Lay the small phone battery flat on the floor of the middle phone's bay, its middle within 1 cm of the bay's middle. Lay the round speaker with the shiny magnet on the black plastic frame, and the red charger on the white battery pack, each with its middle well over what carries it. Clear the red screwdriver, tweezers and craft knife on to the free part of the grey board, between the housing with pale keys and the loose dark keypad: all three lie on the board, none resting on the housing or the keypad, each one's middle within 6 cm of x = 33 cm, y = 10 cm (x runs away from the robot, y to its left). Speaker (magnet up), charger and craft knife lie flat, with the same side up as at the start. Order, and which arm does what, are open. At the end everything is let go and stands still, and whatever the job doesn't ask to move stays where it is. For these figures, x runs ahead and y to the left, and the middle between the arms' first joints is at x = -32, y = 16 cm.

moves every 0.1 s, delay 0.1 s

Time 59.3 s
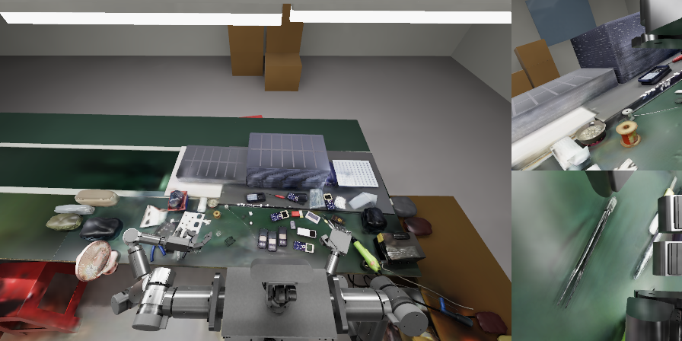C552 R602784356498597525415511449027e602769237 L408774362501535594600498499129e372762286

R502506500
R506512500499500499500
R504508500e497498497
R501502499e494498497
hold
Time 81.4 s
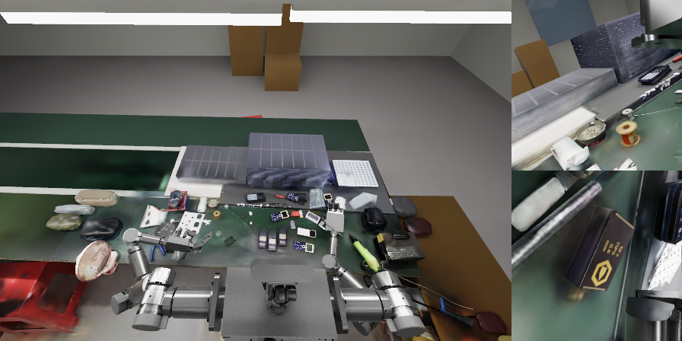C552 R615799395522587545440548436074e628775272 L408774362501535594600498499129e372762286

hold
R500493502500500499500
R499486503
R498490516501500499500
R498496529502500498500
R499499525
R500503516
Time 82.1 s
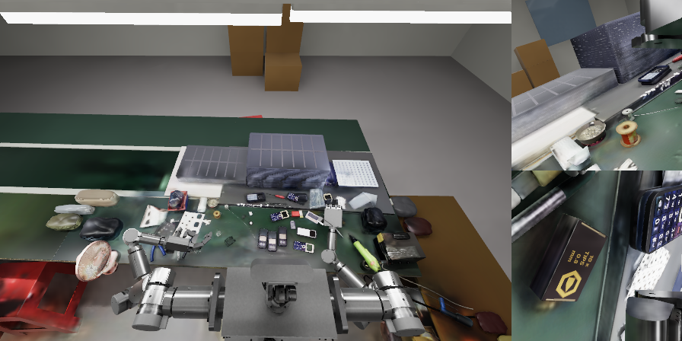C552 R614797403523586546442550436078e626775277 L408774362501535594600498499129e372762286

R500502507
hold
hold
hold
R501501501
R501502501
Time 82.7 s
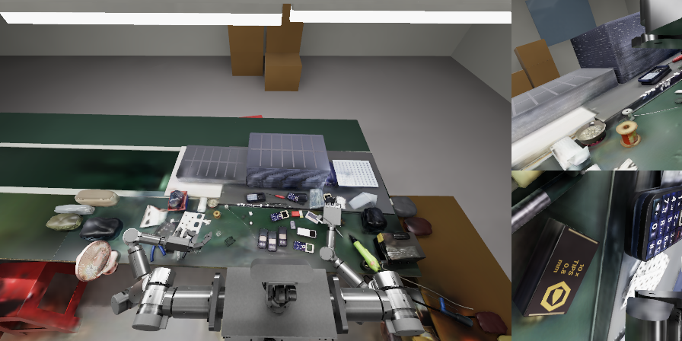C552 R614798405523586545442550436078e626774281 L408774362501535594600498499129e372762286

R501503501
R500503500
R500502498
R499501496
R499500493
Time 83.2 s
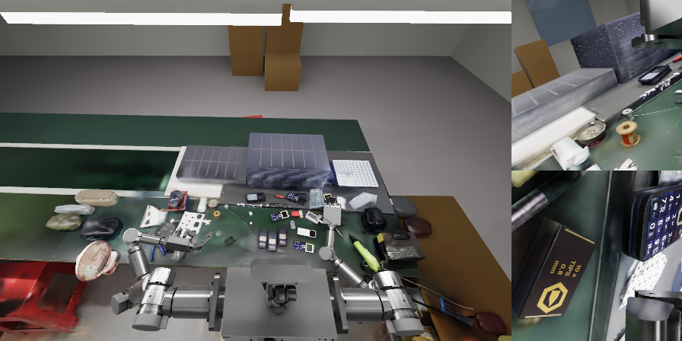C552 R614799405523585546442550436078e626774281 L408774362501535594600498499129e372762286

R498500491
R498500490
R498500489
R499500493
hold
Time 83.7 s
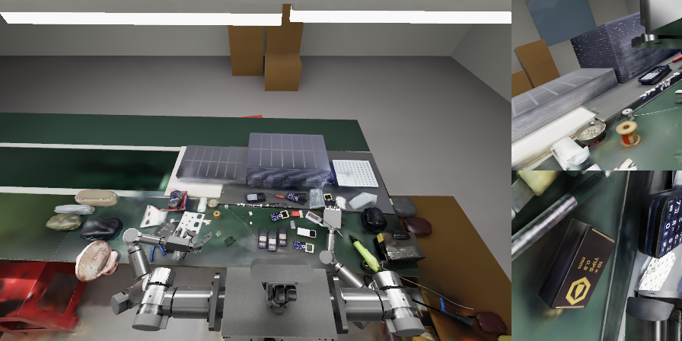C552 R613799401523586546442550436078e626775277 L408774362501535594600498499129e372762286

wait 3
R501499502
R502498503
R504499504
R505500504
R502501502
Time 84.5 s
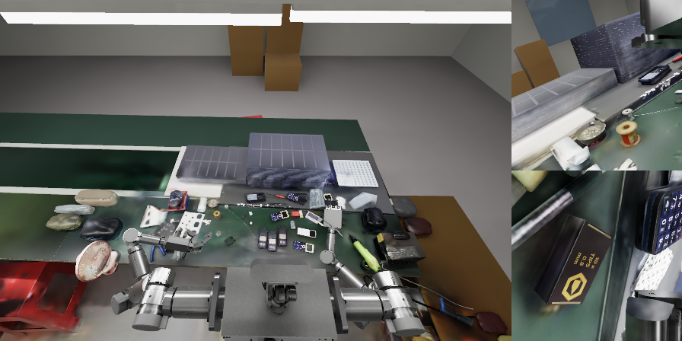C552 R614798401524586546442550436078e626775277 L408774362501535594600498499129e372762286

R500503500
R498502497
R496500495
R494500492
R493500490
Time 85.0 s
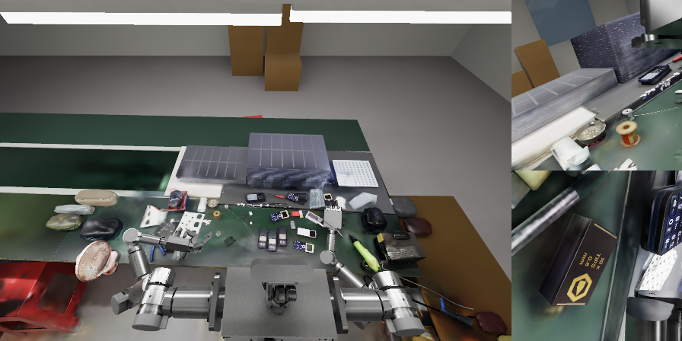C552 R614799400524586546442550436078e626775277 L408774362501535594600498499129e372762286

R493500490
R493500491
R495500493
R496500494
R498500497
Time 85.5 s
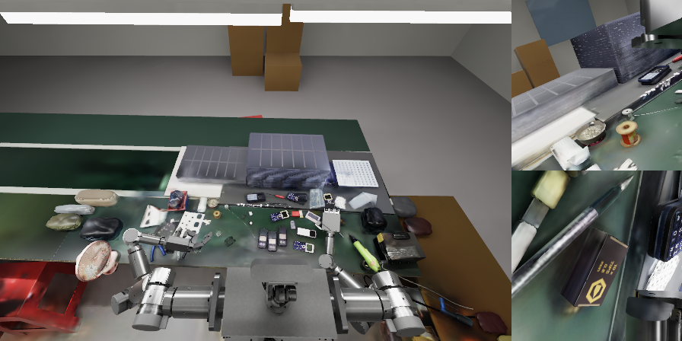C552 R611799396524586546442550436078e625775273 L408774362501535594600498499129e372762286

R499500499
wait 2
R500497500
R500495500
R504495501
R508495503
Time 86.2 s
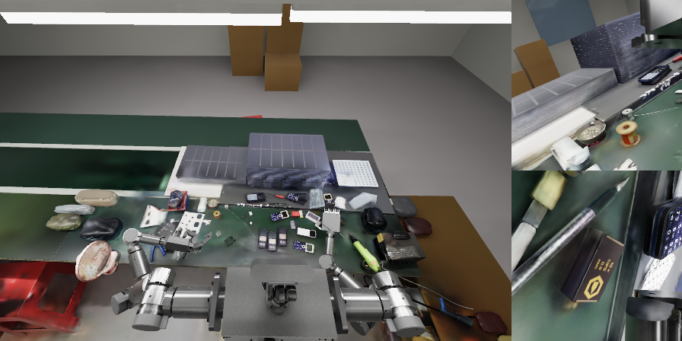C552 R610797395524585546442551436078e625775272 L408774362501535594600498499129e372762286

R512497504
R516500504
R514501504
R510502503
R506503501
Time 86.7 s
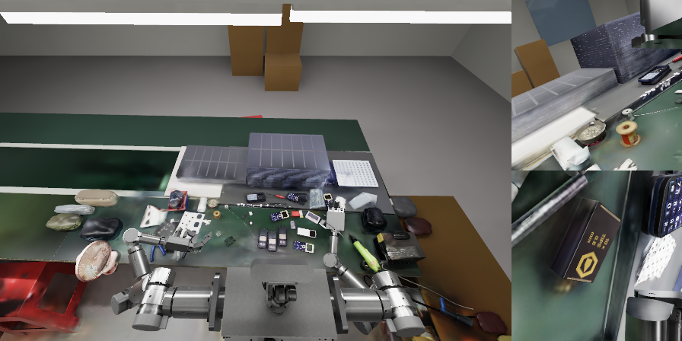C552 R617797397524586546442550436078e629775272 L408774362501535594600498499129e372762286

R502504500
R500502500
hold
hold
hold
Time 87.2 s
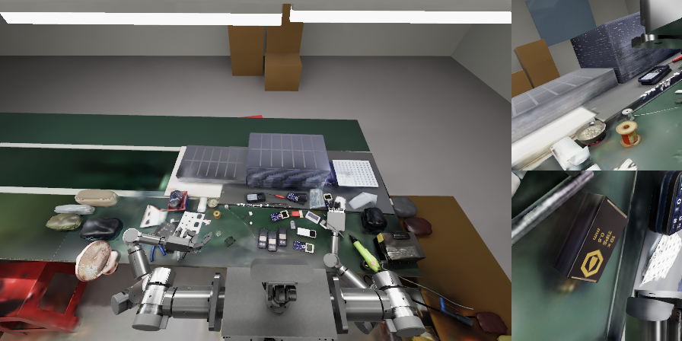C552 R618799397524586545442550436078e630775273 L408774362501535594600498499129e372762286

R500501501
R501503501
R500503500
R499503500
R496502497
R494501493
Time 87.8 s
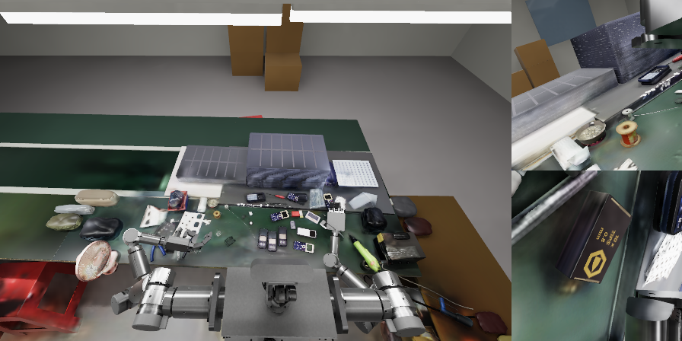C552 R618799397524586546442550436078e629775273 L408774362501535594600498499129e372762286

R493501492
R493501492
R494500494
R496500496
R503499500
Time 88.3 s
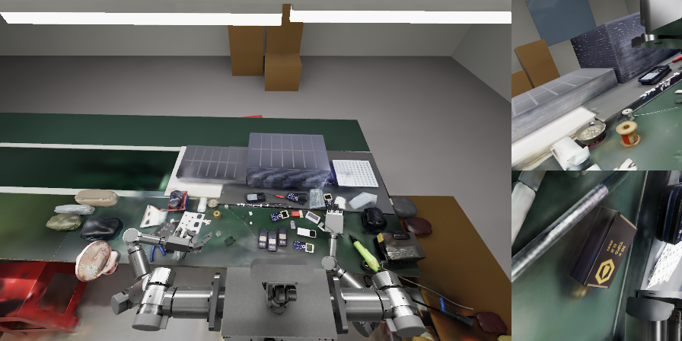C552 R615799394524586546442550436078e628775270 L408774362501535594600498499129e372762286

R509498503
R512498500
R514499496
R512501494
R509503492
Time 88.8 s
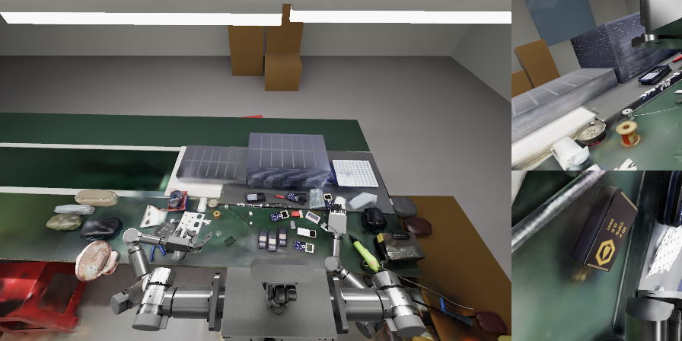C552 R619798393524586546442551436078e631774269 L408774362501535594600498499129e372762286

R504503494
R501502497
R498501494
R495501490
R494501486
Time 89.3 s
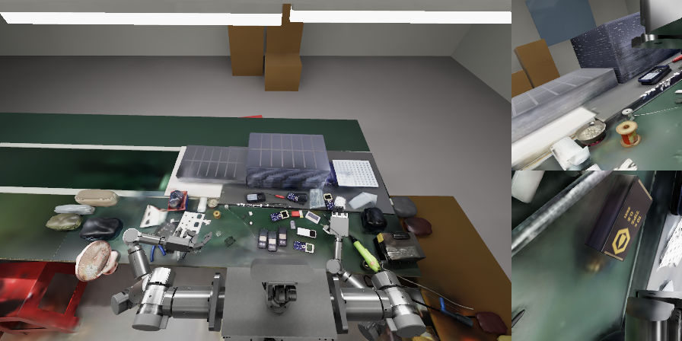C552 R621800389524586546442550436078e633774266 L408774362501535594600498499129e372762286

R494501484
R494501484
R493501484
R493500485
R493501484
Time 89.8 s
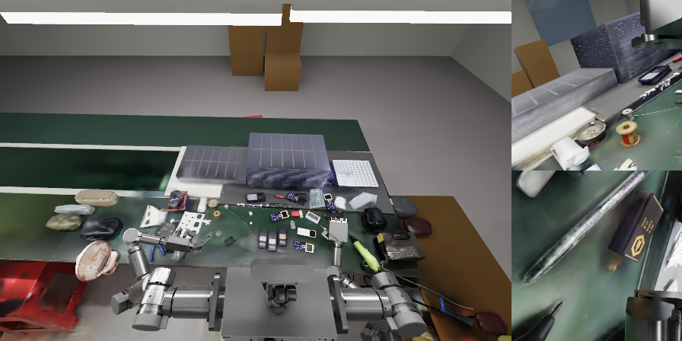C552 R617799381524586546442550436077e632773259 L408774362501535594600498499129e372762286

R495501488
R497501492
R499497497
R501493501
R498486501
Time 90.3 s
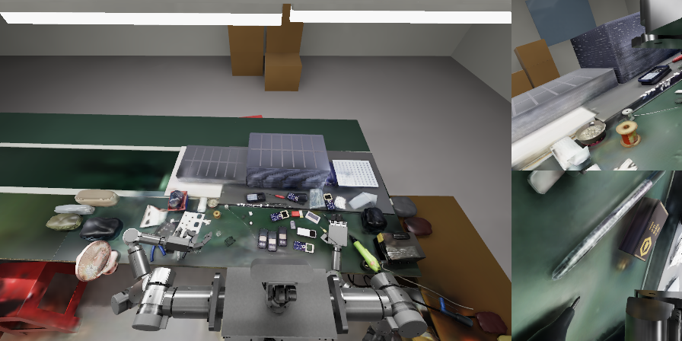C552 R616798377524585546442551436078e631773255 L408774362501535594600498499129e372762286

R494480499499501502500
R490479497498502504460
R486479495498502505460
R480485493495504510506
R475491492491506514493
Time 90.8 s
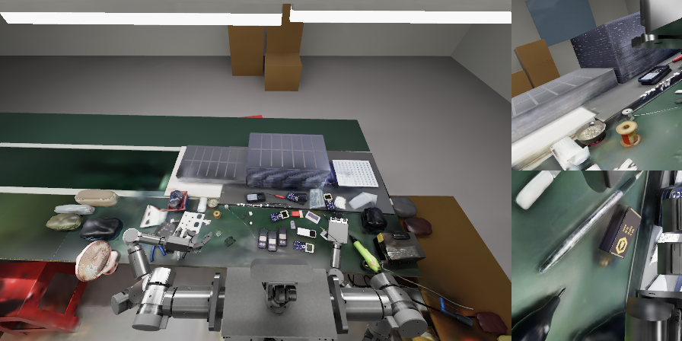C552 R611788375521588542437545437036e625773252 L408774362501535594600498499129e372762286

R468496491489508518500
R464500489489509520500
R474504492492507516500
R488509495494505509500
R499513497496503503500
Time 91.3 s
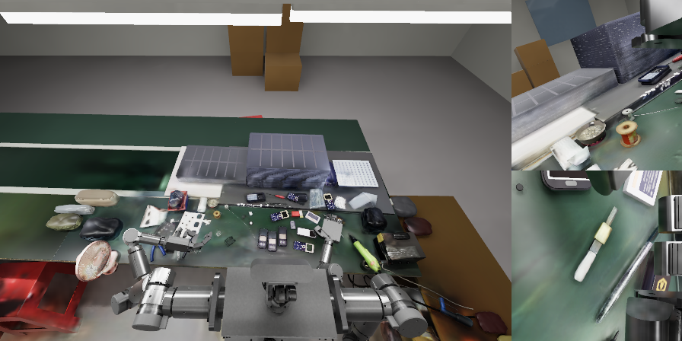C552 R597787371499597525420515441029e602773250 L408774362501535594600498499129e372762286

R505515499498501500500
R504509500
R500502500
hold
hold
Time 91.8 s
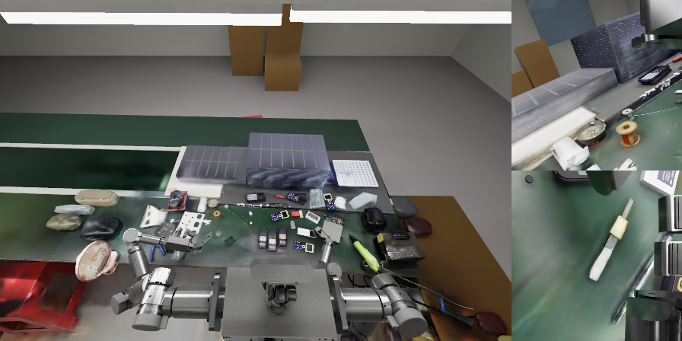C552 R598791370499598522419512443029e600773250 L408774362501535594600498499129e372762286

R503503503499502499500
R507506506498504498500
R513512509496508497500
R517517512495510496500
R514518510497507497500
R510520507498504498500
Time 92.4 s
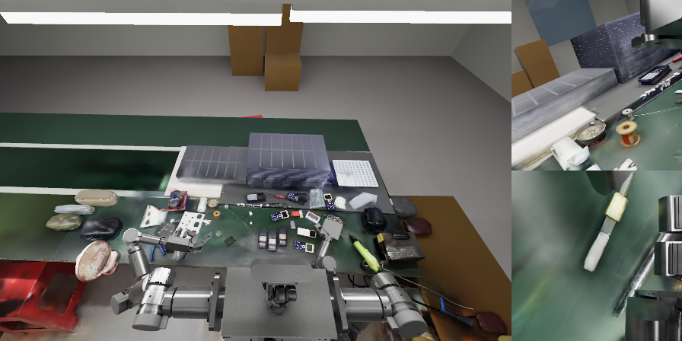C552 R604797374506599516414513451029e596774257 L408774362501535594600498499129e372762286

R507519505
R503519503
R502513501
R501508500
R500506500
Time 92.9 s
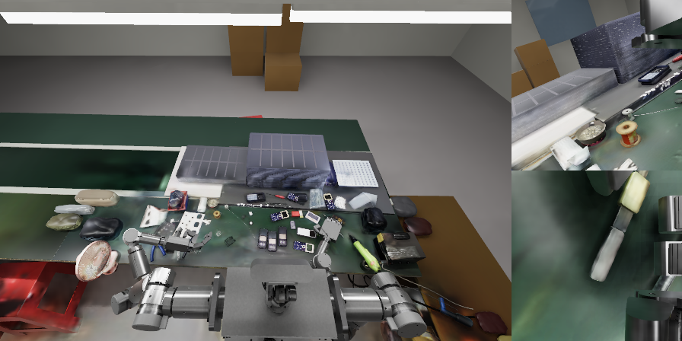C552 R606807376507599514413513453029e597774260 L408774362501535594600498499129e372762286

R500505500
R500505500499501500493
R500506500499501501493
R500505500499500502490
R500505500499500501493
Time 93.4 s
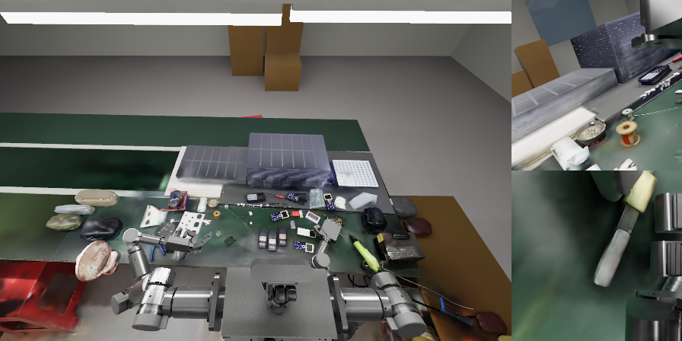C552 R606809376506599514412512454019e597774261 L408774362501535594600498499129e372762286

R500503500499500501492
R500501500499500502495
hold
hold
R500500500
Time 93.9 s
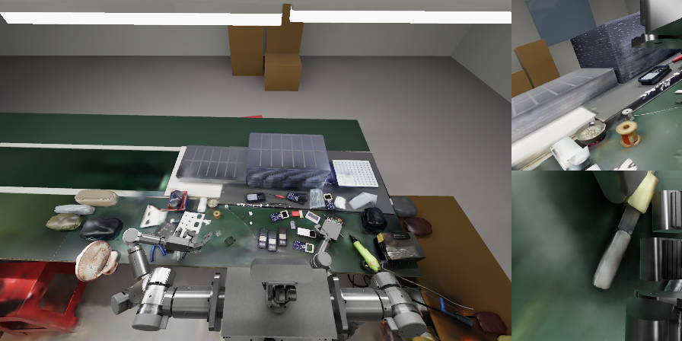C552 R606809376504599513412510454010e597774261 L408774362501535594600498499129e372762286

R500499500
R500495500
R500491500
R499487500
R499485500
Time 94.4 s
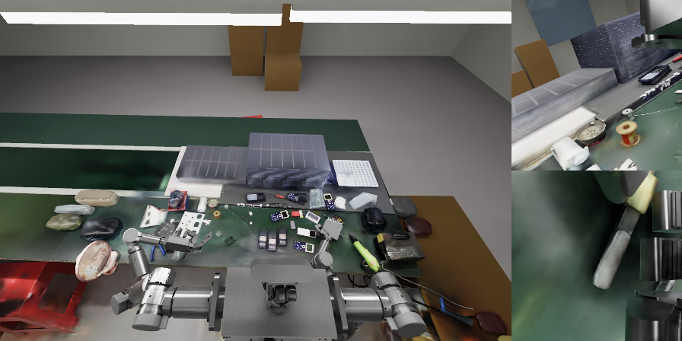C552 R607807376505599512412510454010e597774261 L408774362501535594600498499129e372762286

R499492500
hold
hold
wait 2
R496496503500498500500
R492492505500497499500
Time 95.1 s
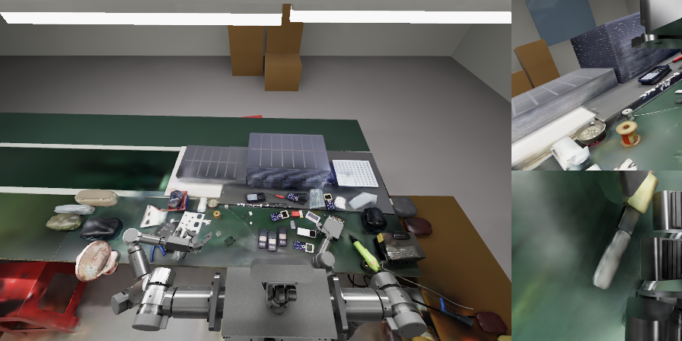C552 R607804376505599512412510454010e596774261 L408774362501535594600498499129e372762286

R481484512501493498500
R472479518501489498500
R461481526502486498500
R451483532502484497500
R447490534502483496500
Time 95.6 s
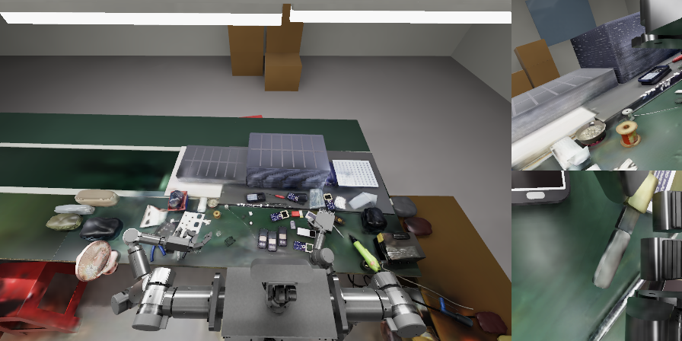C552 R592796385506599514422514439010e595774267 L408774362501535594600498499129e372762286

R446497535503483497500
R448499534502484497500
R447499535502484496500
R447499535502484496500e501491543
R448498534502484496500e501488544
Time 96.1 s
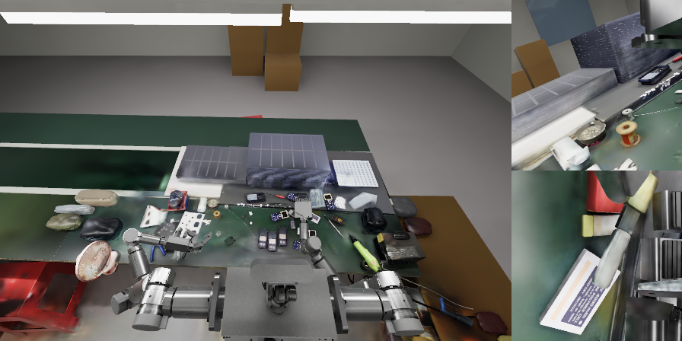C552 R563794404507598520446521418010e594772285 L408774362501535594600498499129e372762286

R447499535502483496500
R448503534502483496500
R453505532502487497500
R460508529502491497500
R471506521502494497500
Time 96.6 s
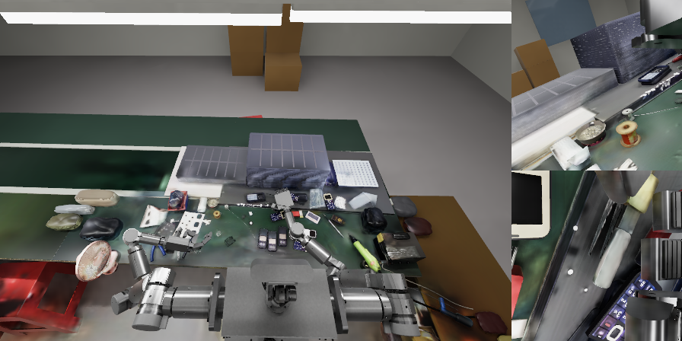C552 R535797422505597524472525407009e590761308 L408774362501535594600498499129e372762286

R481503514502497497500
R492503507
R498502503
R500503501
R501503500
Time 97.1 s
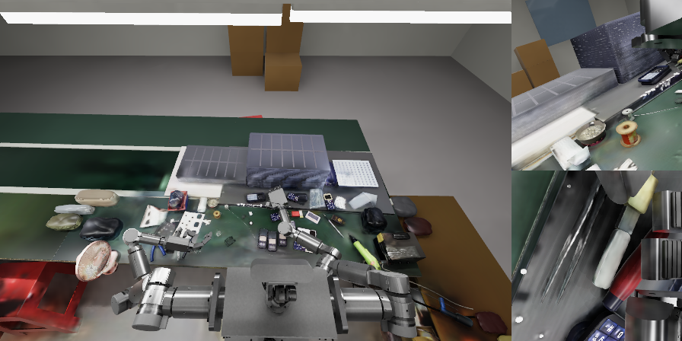C552 R529800427506596526476527407009e583750319 L408774362501535594600498499129e372762286

R500501500500500500510
R500500500500499500510
hold
hold
hold
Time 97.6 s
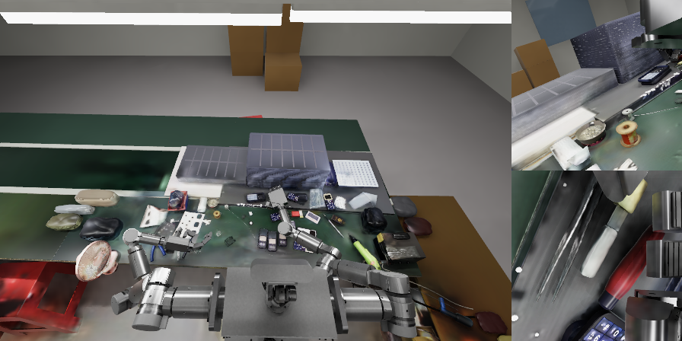C552 R529800427506596527477528407015e584749319 L408774362501535594600498499129e372762286

hold
R501497500500500500511
R500495500500500500511
R499497500500500500505e504500503
Re503498504
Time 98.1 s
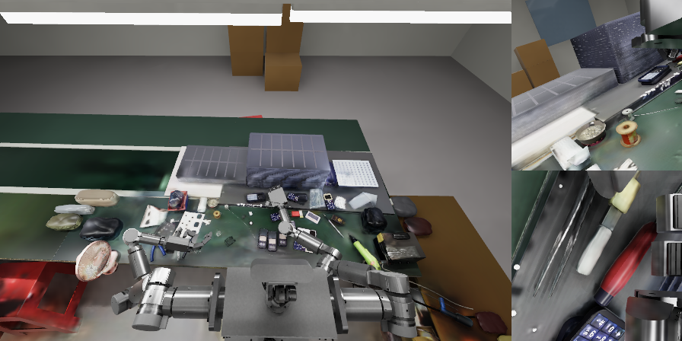C552 R528798427506596527477528407024e584750318 L408774362501535594600498499129e372762286

hold
hold
hold
R504495496500498500500
R507491493499496500500
R510489489498493500538
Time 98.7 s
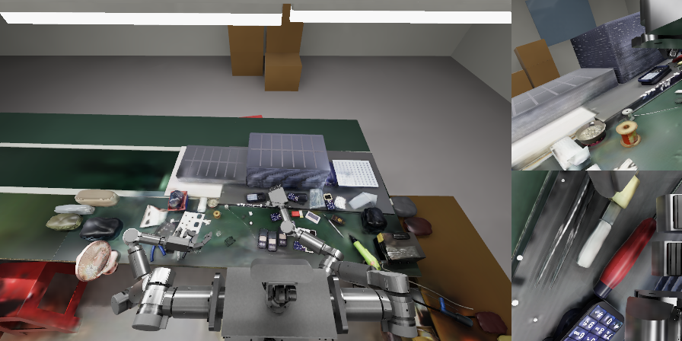C552 R529797426507596527479528406025e589753317 L408774362501535594600498499129e372762286

R514490485498491499538
R515494482498487499515
R516496482498484499500
R520500478496479497500
R524500476496476495500
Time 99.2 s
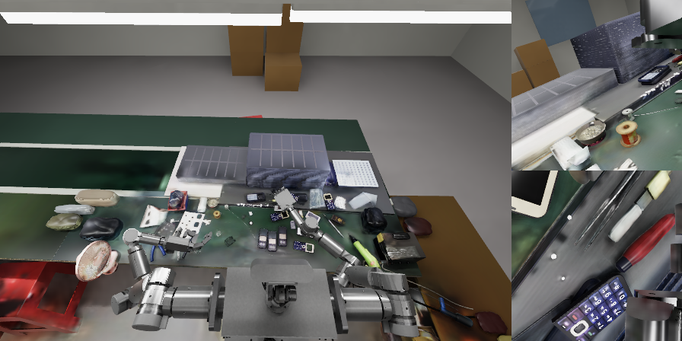C552 R537793417504597525503525403061e612761314 L408774362501535594600498499129e372762286

R529502475497475495500
R528501474497474495500
R529502474497474494500
R527500475497474494500
R526503475497474494500
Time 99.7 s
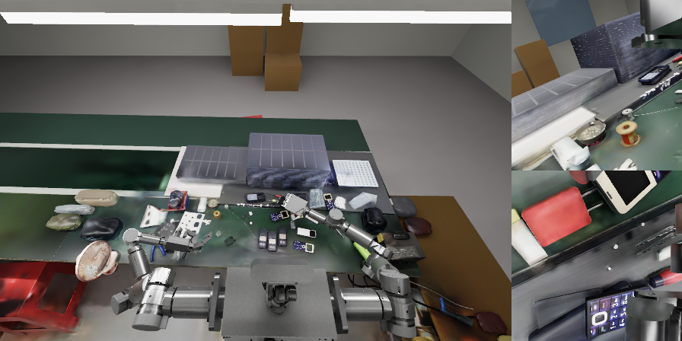C552 R550793403502598520551517415061e643747322 L408774362501535594600498499129e372762286

R524504475497475495500
R519506483497480496500
R514508489498485497500
R508508499502493497500
R503507506505498498500
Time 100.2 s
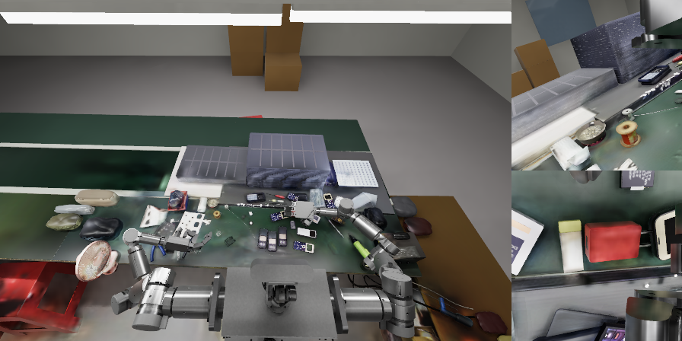C552 R561797394503599517578508438061e646740326 L408774362501535594600498499129e372762286

R502505504
hold
hold
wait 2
R500498504502499498500
R500495508505498497500
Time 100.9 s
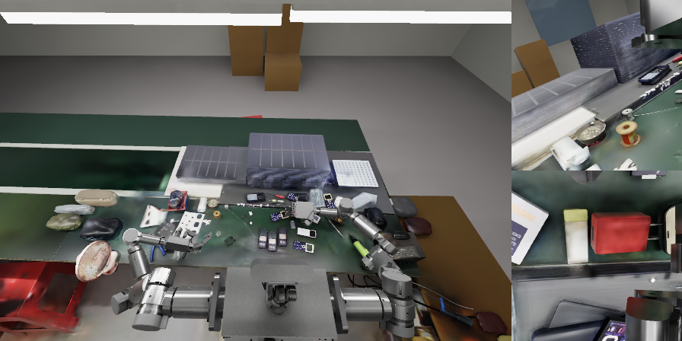C552 R562798396504598521579510440061e644741326 L408774362501535594600498499129e372762286

R500498515509497496500
R500502520512496495500
R499509514507497497500
R499515509503499499500
R499515504
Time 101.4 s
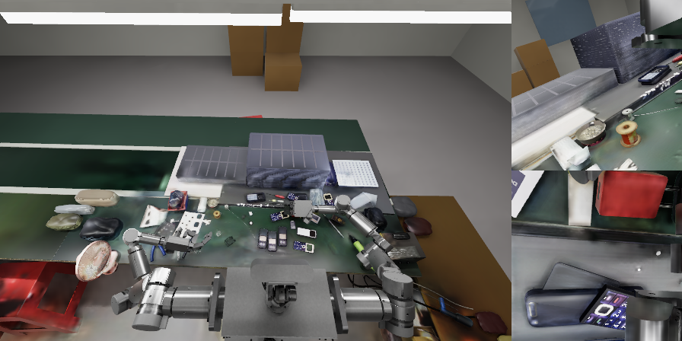C552 R562800403509593536583513446061e639740329 L408774362501535594600498499129e372762286

R499513500
R499505499
R500500499
R502501500500500502492
R502503500501500504492
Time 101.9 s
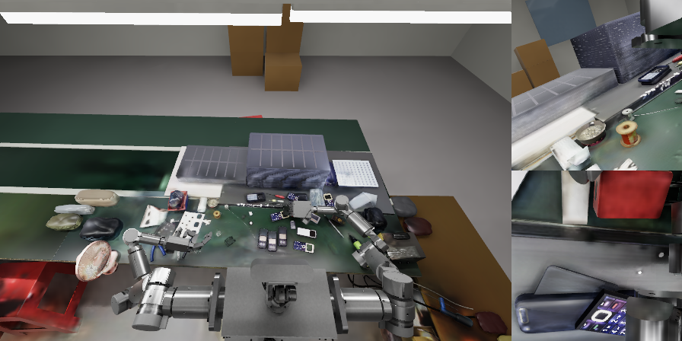C552 R561802404508592537583515446058e635741329 L408774362501535594600498499129e372762286

R500504499502500505485
R500504499502500505490
R500504498
R500502499
R500500500
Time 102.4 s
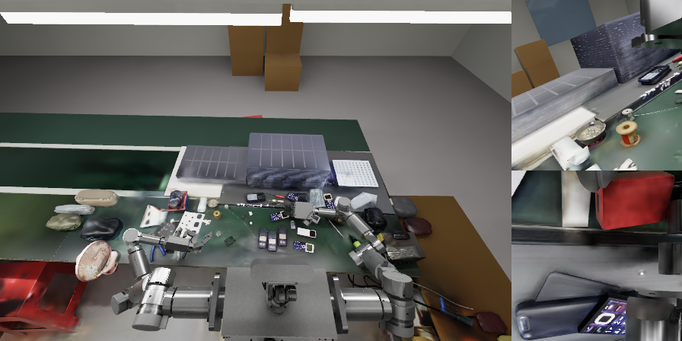C552 R561803404501592540582522447043e633743328 L408774362501535594600498499129e372762286

hold
R501497499
R501494499
R500489500
R500485501
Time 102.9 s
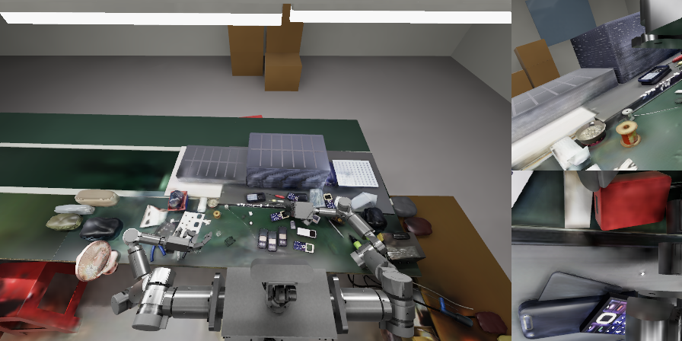C552 R562802404502592539582521447042e635743328 L408774362501535594600498499129e372762286

R501491501
R501498500
hold
hold
hold
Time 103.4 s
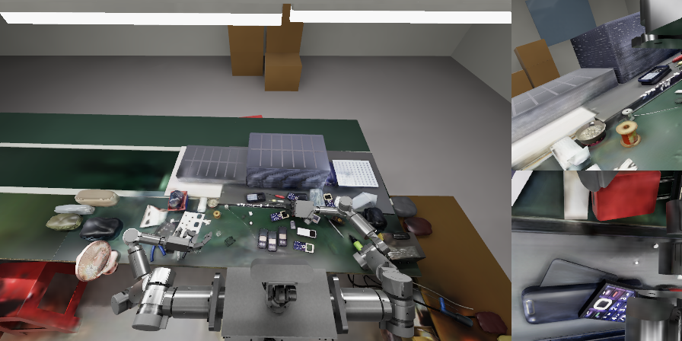C552 R562799404502592540582521447042e637743327 L408774362501535594600498499129e372762286

R499495502500501501500
R497490504499502503500
R496487507499504505540
R495485508499506506540
R494491510498509508516
R493497511498512511500
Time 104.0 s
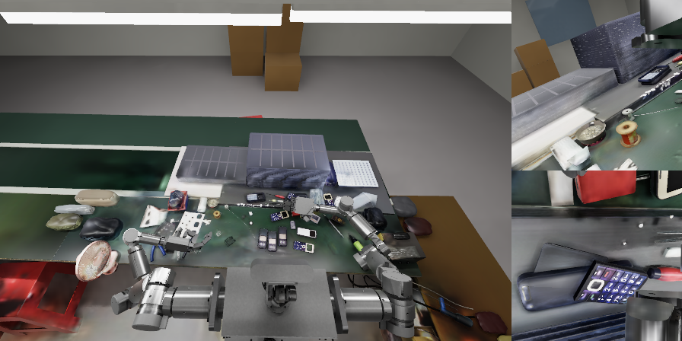C552 R560793407498593538576526440078e637745326 L408774362501535594600498499129e372762286

R491499513497515514500
R490501514497517516500
R489501515496518517500
R490501516496517517500
R489501512497514515500
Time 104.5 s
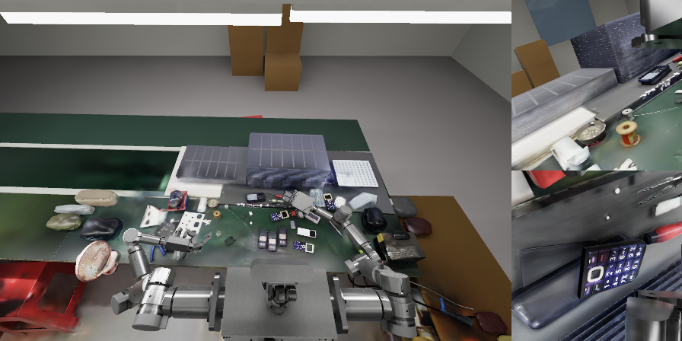C552 R555793415483592537545540420078e629755318 L408774362501535594600498499129e372762286

R492500510497512513500
R494500507498508509500
R495499504499505505500
R498499502
hold
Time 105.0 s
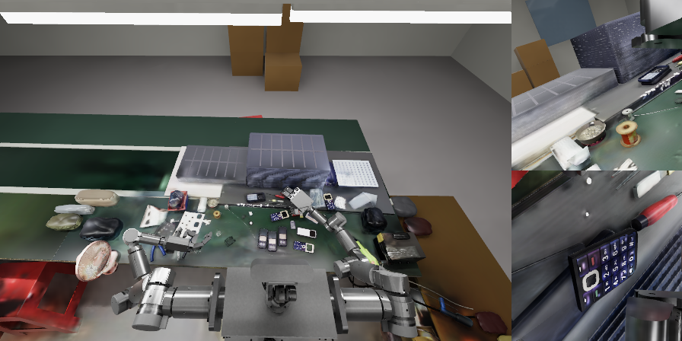C552 R552793420474589537524543413078e618760315 L408774362501535594600498499129e372762286

hold
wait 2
R500504500
R501508501
R502507501
R501506500
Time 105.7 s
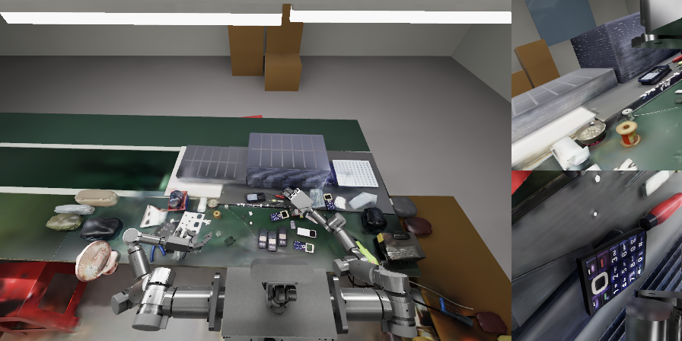C552 R553795420474589537523543413078e617759316 L408774362501535594600498499129e372762286

R501505499
R501502498
R504501496
R506501495
R507502494
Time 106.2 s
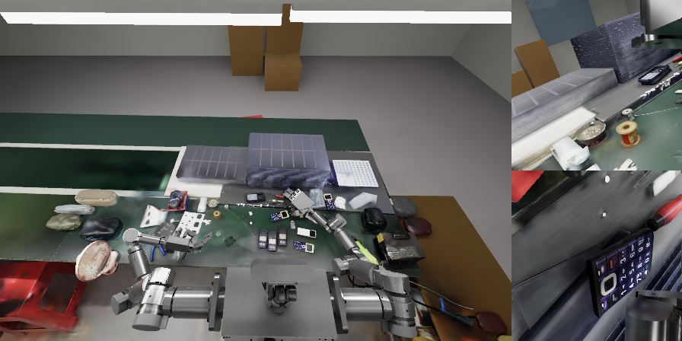C552 R554796419474589537523543413078e617759315 L408774362501535594600498499129e372762286

R507501494
R505500492
R503501489
R502502489
R501501491
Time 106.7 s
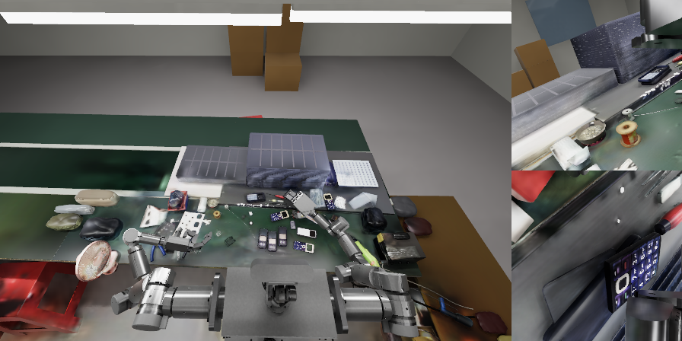C552 R556796415474589538523544413077e620763310 L408774362501535594600498499129e372762286

R500496497
R500493501
R499489496499500499500
R497487489499500498500
R494489474497502492468
